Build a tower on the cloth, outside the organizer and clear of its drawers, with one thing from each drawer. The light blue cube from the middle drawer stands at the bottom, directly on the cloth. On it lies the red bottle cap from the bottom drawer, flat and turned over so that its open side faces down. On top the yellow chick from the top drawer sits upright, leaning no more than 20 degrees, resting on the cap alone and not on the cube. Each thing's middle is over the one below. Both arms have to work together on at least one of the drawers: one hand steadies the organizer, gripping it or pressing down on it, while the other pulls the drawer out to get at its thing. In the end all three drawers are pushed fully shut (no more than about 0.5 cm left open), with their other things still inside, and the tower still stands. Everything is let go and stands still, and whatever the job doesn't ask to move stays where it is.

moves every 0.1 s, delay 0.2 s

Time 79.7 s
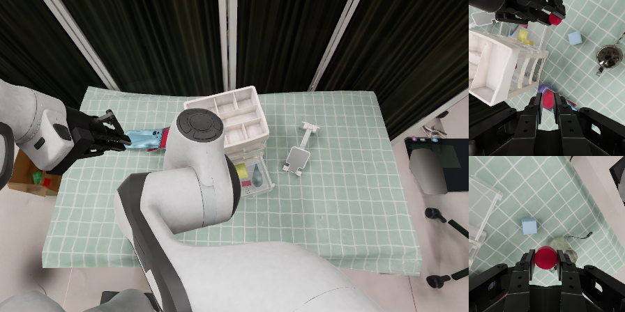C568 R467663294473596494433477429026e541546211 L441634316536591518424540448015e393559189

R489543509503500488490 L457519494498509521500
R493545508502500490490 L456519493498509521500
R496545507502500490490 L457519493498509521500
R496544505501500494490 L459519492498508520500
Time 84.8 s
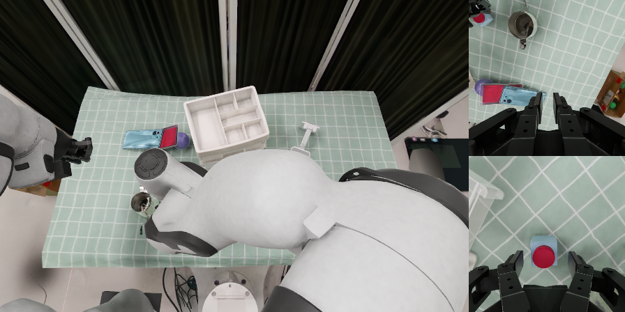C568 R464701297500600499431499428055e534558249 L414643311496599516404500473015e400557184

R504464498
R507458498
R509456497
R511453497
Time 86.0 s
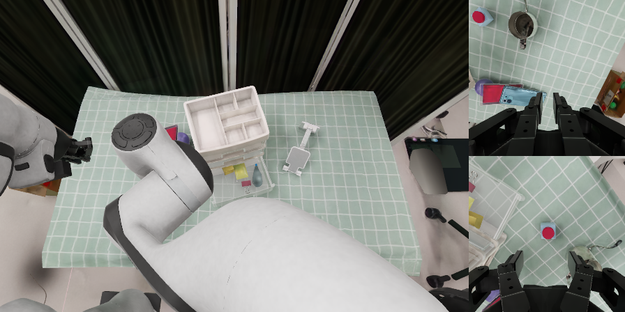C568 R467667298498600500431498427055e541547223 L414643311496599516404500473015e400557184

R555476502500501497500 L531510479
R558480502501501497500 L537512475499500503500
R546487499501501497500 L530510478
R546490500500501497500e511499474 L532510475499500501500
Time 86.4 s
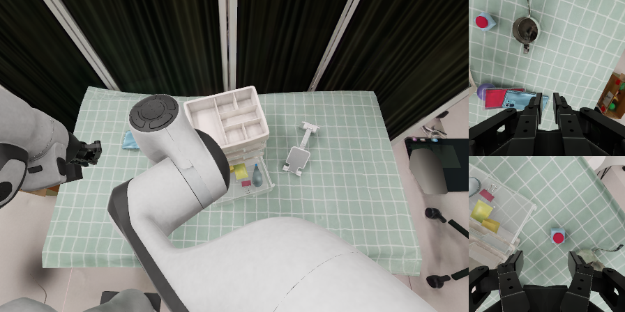C568 R477658300497600499431498427055e544546214 L419645309493599515404497473015e400557185

R547492500500501497500e511499477 L534510472499500500500
R552491502 L540511469499500500500
R542493501 L534508473
R543493501500500497500 L536509472500500499500
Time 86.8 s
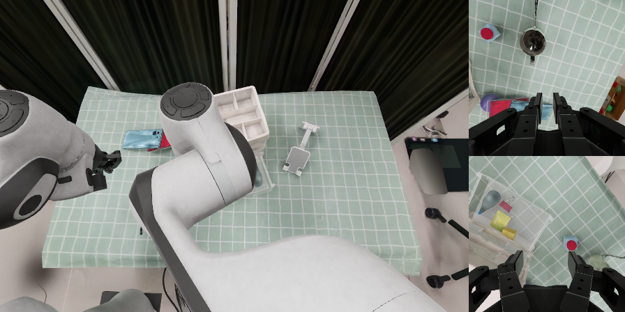C568 R489654303497600500431498428055e546545208 L428648304489599513404493474015e401556185

R544492502500500497500 L537510470499499499500
R550491505499500497500 L541512468499499500500
R544493503499500496500 L533510472
R546493505500500496500 L533511473499500500500e493504498
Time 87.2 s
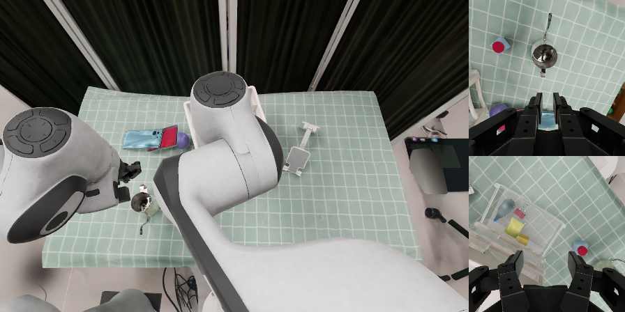C568 R499652306497600500431498428055e549545205 L438651299487598512404490474015e401557185

R547493507500500496500 L534513473498499500500e494502502
R552492509500500496500 L539515471
R545494506500500495500 L532513475
R547494507500500494500 L532516477497499501500
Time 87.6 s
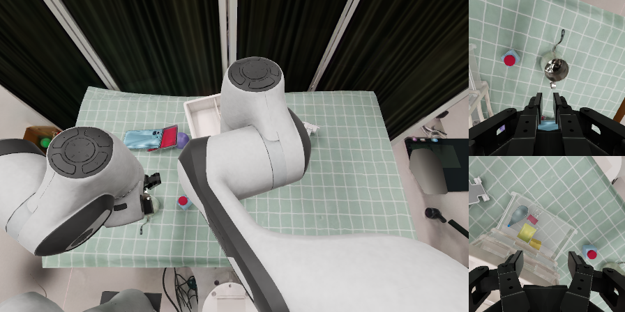C568 R509649309495600500431497428055e550545203 L448654293485598511404488474015e400556187

R548493508499500494500 L533519479497499502500
R552491510499500494500 L538522479496499502500
R544492508499500495500 L531520483497499502500
R545491510499500495500 L534523487497499501500
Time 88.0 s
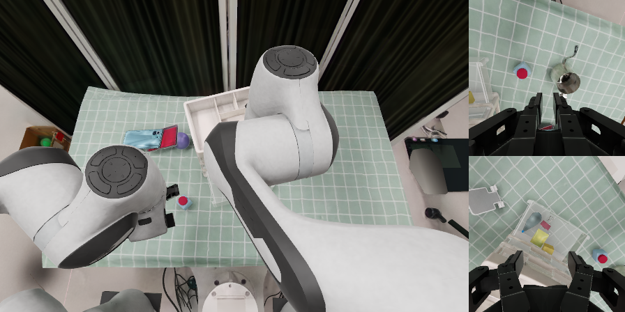C568 R520647313495600501431497428055e551545203 L458657287483598510404486474015e400555190

R547491511499500494500 L536524490497498501500
R551490513499500494500 L541526490497498501500
R543492510498500494500 L534521493497498501500
R544493511498500495500 L535524496497499502500
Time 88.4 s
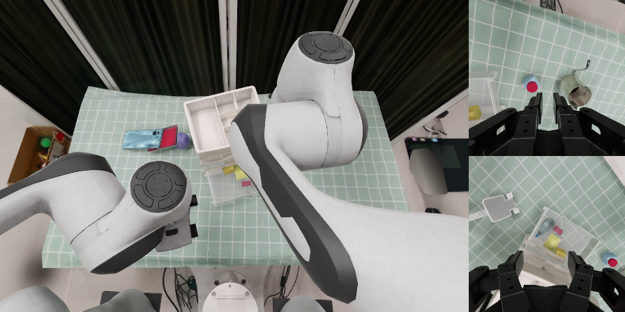C568 R531644317495600502431498428055e552545203 L467662282481598508405483475015e405551197

R545494513497500495500 L537527499497499502500
R550494516497500495500 L540531500497498502500
R542497514497500495500 L533526500497498501500
R544498515496500495500 L533529501496498502500
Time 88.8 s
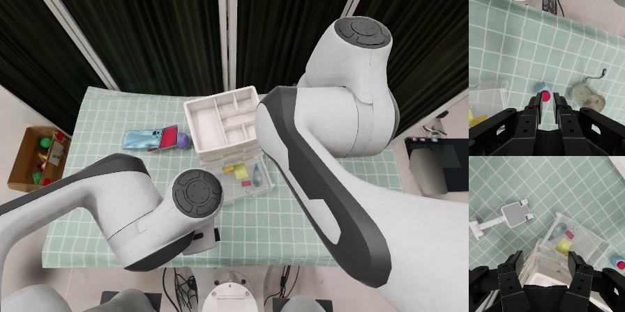C568 R542641321495600503431499428055e553545204 L476668281478597507405480475015e414547205

R545498516496499495500 L534532503496498502500
R550496518496499494500 L537535504497498501500
R543498515496500495500 L531530503497498501500
R543498515496500495500 L530534503497498501500
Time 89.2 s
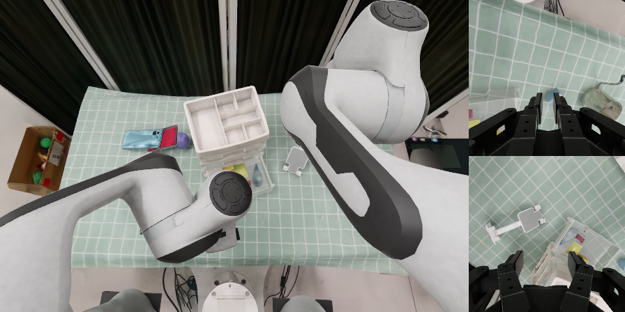C568 R552638325495600503431499428055e554545207 L485675281475597505406477475015e426545215

R543498515496500495500 L530537504497498501500
R547496516496500495500 L532541505497497501500
R538498512496500495500 L526533503497497501500
R533499509496500495500 L523536506497498501500
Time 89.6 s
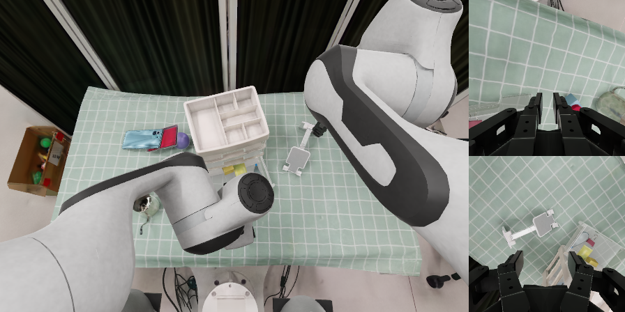C568 R563636330496600503431499428055e555545211 L492684282472596504407474476015e439546224

R528501507496500495500 L522539510497498501500
R525501505496500495500 L520540512497498500500
R521502503496500495500 L515538519499498501500
R518503500495500495500 L510534525501499501500
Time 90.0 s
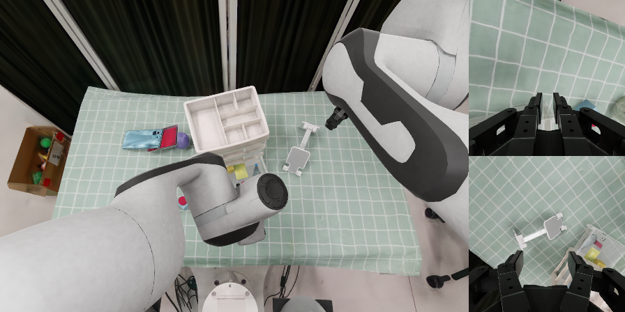C568 R569634334496600504431500428055e556545215 L498693284469595502407470476015e451549232

R515504499495500495500 L504524531505500502500
R514504498496500495500 L498515536508501502500
R513504498496500495500 L494508541513503502500
R513504498496500495500 L492504543517505502500
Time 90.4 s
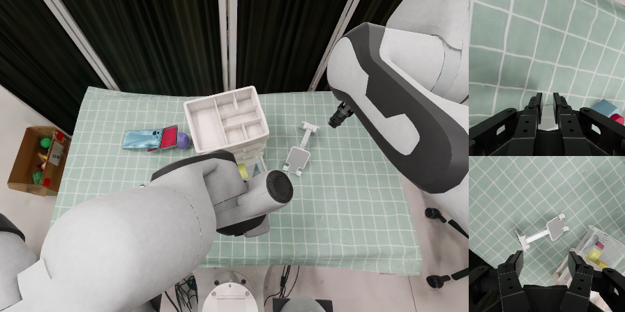C568 R571634334496600503431499428055e557545216 L500702290466594503408468476015e460554239

R510503499497500496500 L491504545521506503500
R506503500498501498500 L491504542521507503500
R502501501 L495505531515505502500
L496506527511504501500
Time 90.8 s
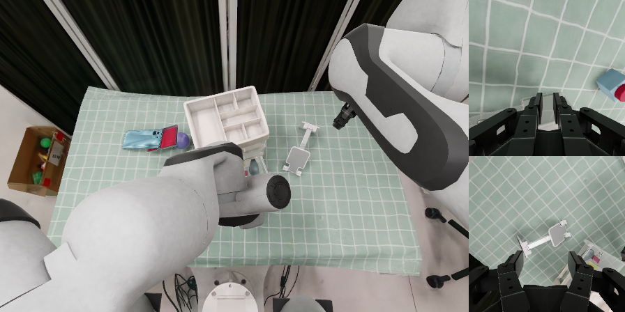C568 R574635334499600501431500427055e557545217 L497703303462590522409467475015e463556242

L497506525509503500500
L497506524508503500500
L498506519506502499500
L499505516504501499500
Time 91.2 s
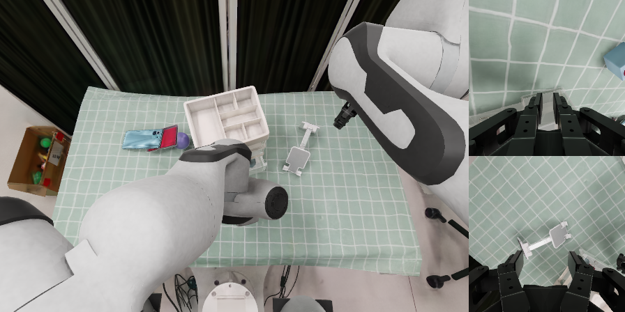C568 R575635334500600500431500427055e557545218 L494703311460584536409467475015e465558242

L500505513
L500505512
L499505512
L500505510
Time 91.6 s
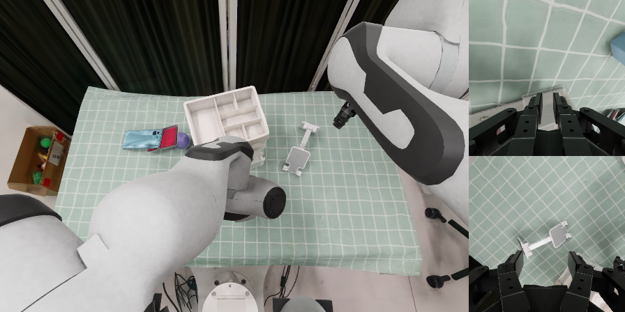C568 R574635334500600500431500428055e557545218 L493704315459582540409467474015e467559243

L499505510
L499505510
L500505508
L500505507
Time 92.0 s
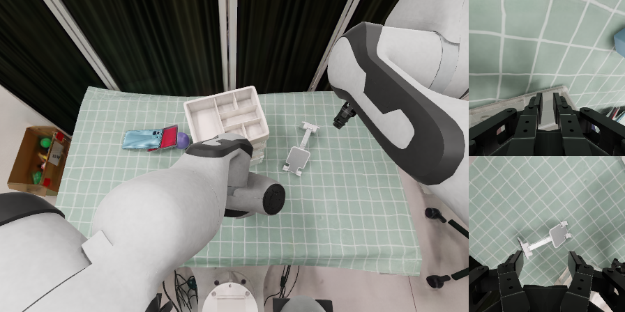C568 R574635334500600500431500428055e557545218 L493703318459582541409468474015e467560244

L500505505499502498500
L500505504499502498500
L500505503499502498500
L500505503499501498500
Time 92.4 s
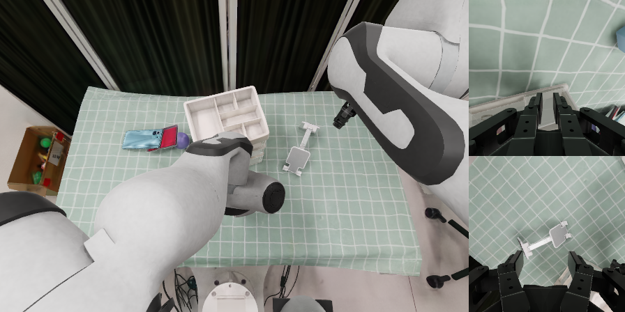C568 R574635334500600500431500428055e557545218 L493703319459581541409468474015e468560244

L499505502
L498504502
L499502501
hold
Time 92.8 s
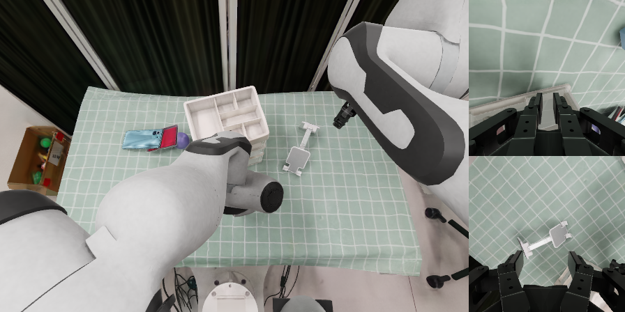C568 R574635334500600500431500428055e557545218 L493704319460582541408469475015e468560245

R500501498
R500501498
R500501498
hold
hold
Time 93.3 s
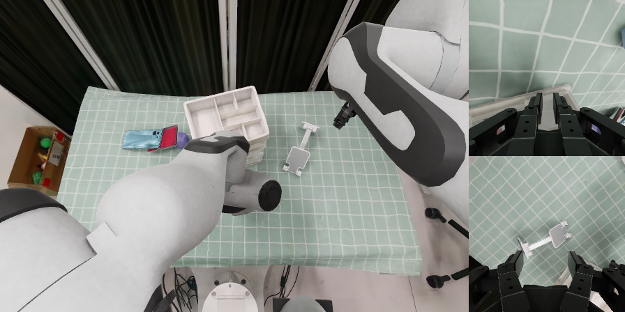C568 R574635334500600500431500428055e557545218 L493705320461582541408469475015e468560245

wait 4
L500499497
L501499493
L505496484501500498500
L508493476502500497500
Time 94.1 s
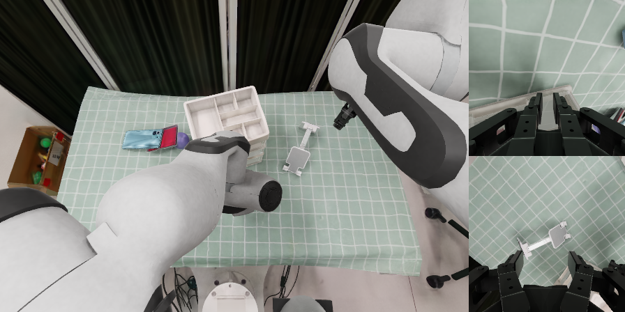C568 R574635334500600500431500428055e557545218 L493705319461582541408469475015e468560245

L513480473505500493512
L517468471507500489512
L520452477509500486511
L521442482509500484500
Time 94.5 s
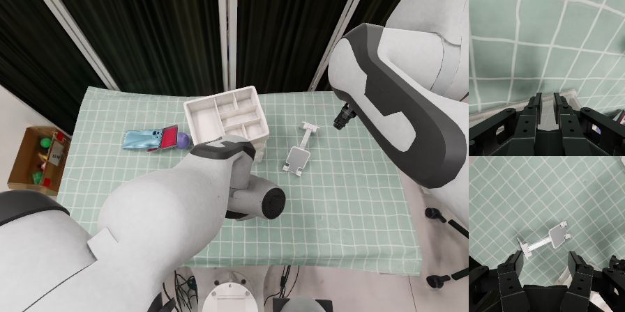C568 R574635334500600500431500428055e557545218 L497704316464582544407472475021e467559243

L520438488509500483500
L518438493508500483500
L512448499506500486500
L507458503504500489500
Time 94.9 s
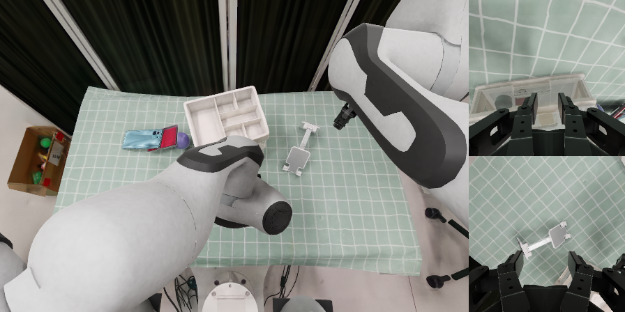C568 R574635334500600500431500428055e557545218 L505690315476582552404488474027e458553237

L500475504502499493500
L496489503500499496500
L494497502
L495500503
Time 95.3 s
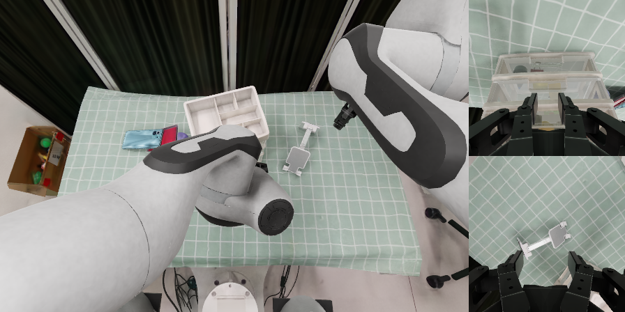C568 R574635334500600500431500428055e557545218 L509677318483580557404498474027e450549232

L496500502
L497500503
L498500504
L499500503
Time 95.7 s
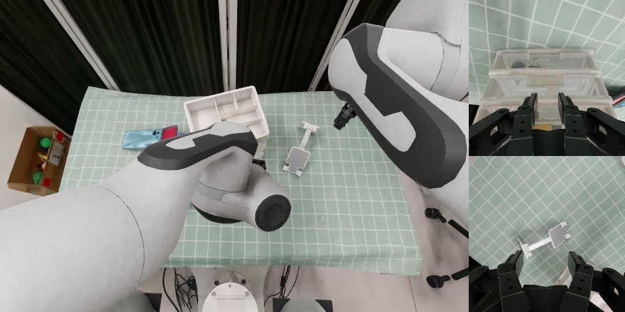C568 R574635334500600500431500428055e557545218 L508676320483580557404499472027e449549233

L499500502
hold
hold
hold
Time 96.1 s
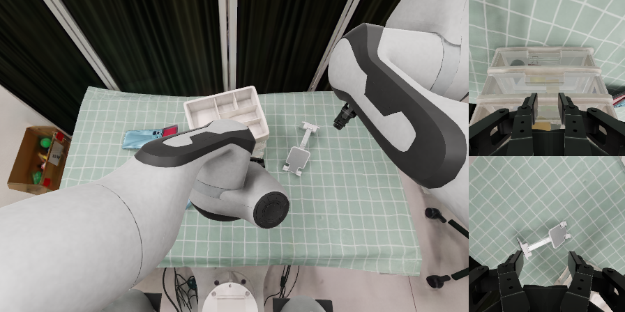C568 R574635334500600500431500428055e557545218 L507676320483581557404500472027e449549233

L500501502
L499502503
L498503506
L498504508
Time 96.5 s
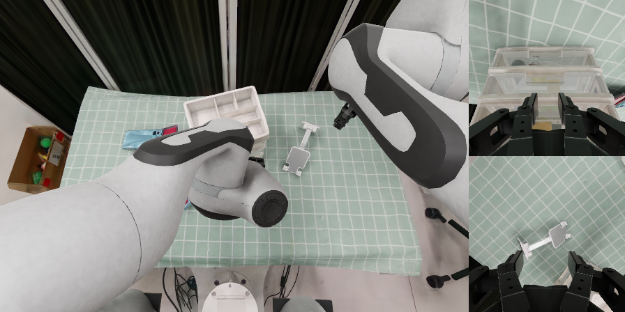C568 R574635334500600500431500428055e557545218 L507676321484581557404500473027e449549233

L499504508500502500500
L499505509
L499505509
L499506510
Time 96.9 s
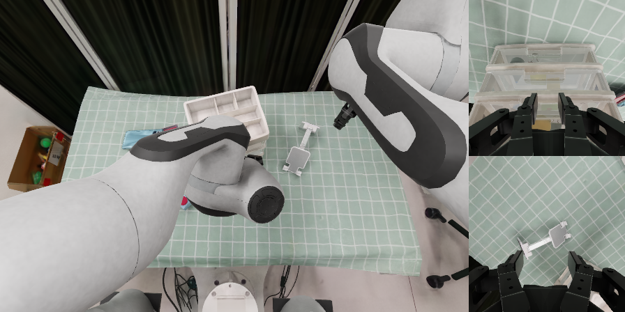C568 R574635334500600500431500428055e557545218 L506676323485581557403500474027e449549233

L500505508
L501505507
L501504506
L502504505
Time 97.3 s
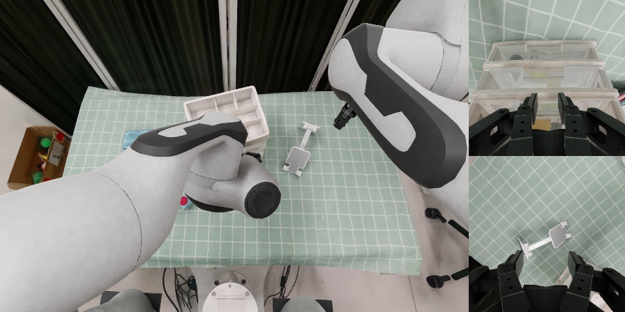C568 R574635334500600500431500428055e557545218 L505677325485581557403500474027e449549234

L502503504
L502503503
L501502503
L501502502
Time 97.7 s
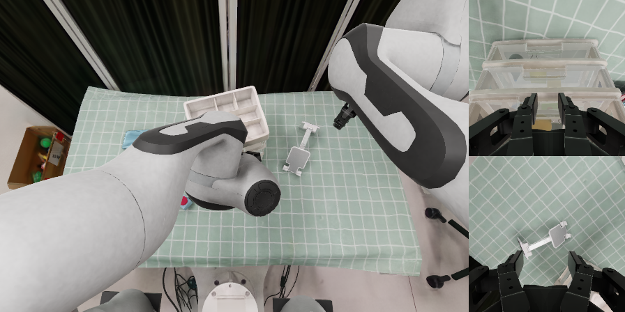C568 R574635334500600500431500428055e557545218 L505677326485581557403500474027e450550235

L501502502
L501502502
L501501502
hold
hold
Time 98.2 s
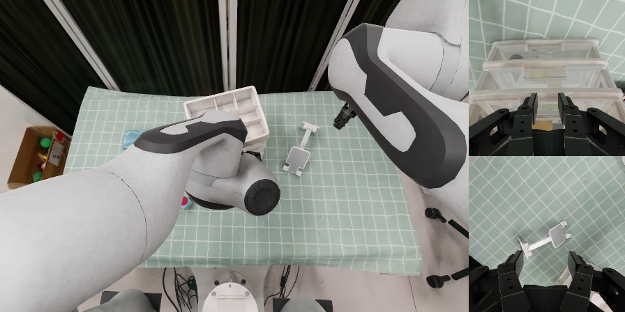C568 R574635334500600500431500428055e557545218 L506678326485581557403500475027e450550235

hold
hold
hold
L500499500500500500538
L500499500500500500538
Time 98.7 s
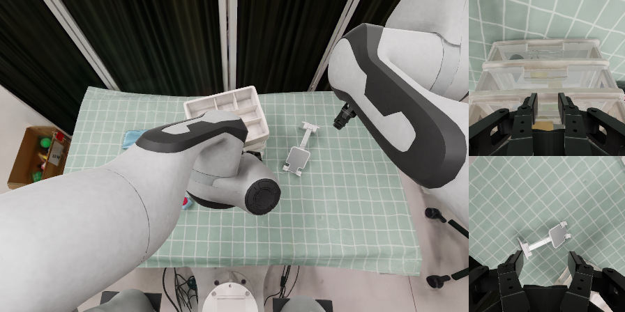C568 R574635334500600500431500428055e557545218 L506678326485581557403500475027e451550236

L500499500500500500537
L499500500500500500524
L498500499500500500512
L498500499500500500512
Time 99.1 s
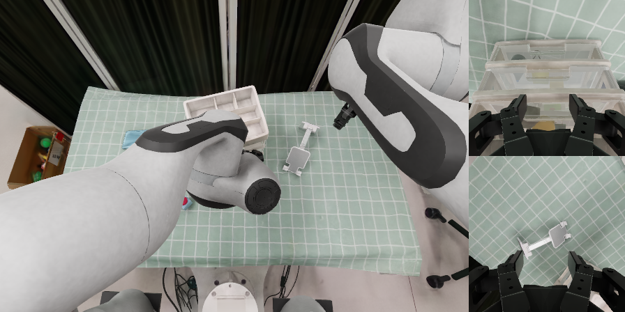C568 R574635334500600500431500428055e557545218 L506678327486581557403500475053e451550236

L498500499500500500512
L498500499500500500512
L498500499500500500512
L498500499500500500512
L498500499500500500512
L499500499500500500512
L499500499500500500512
L499500499500500500512
L499500499500500500512
L499500499500500500512
L499500499500500500512
L500500495500500500512
L500501491500499500512
L502500483500499500512
L505500474500499500512
L508500460500499500512
L511500448500499500512
L510500450500499500512
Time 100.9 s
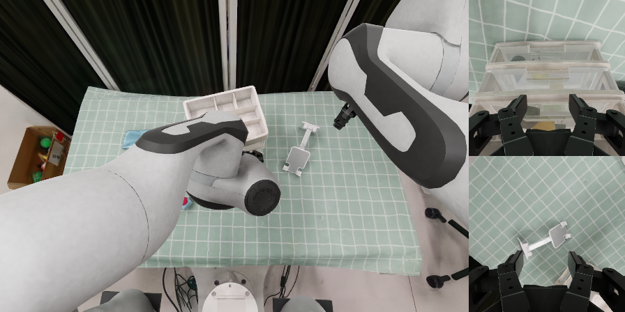C568 R574635334500600500431500428055e557545218 L506678325486581557403500476053e450550235

L511500448500499500512
L511500447500499500512
L509500455499499500512
L509500455499499500512
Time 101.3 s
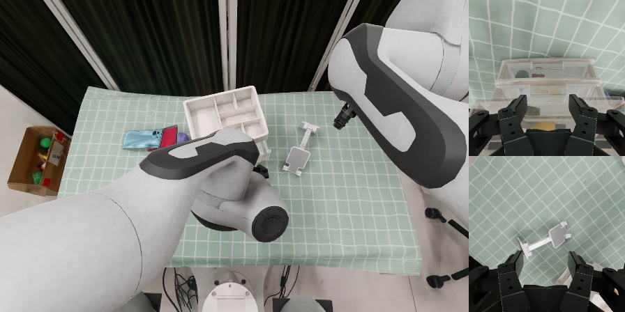C568 R574635334500600500431500428055e557545218 L509678314486581557403500476053e448548231

L509500457499498500512
L507500464499498500512
L507500466499498500512
L506500468499498500512
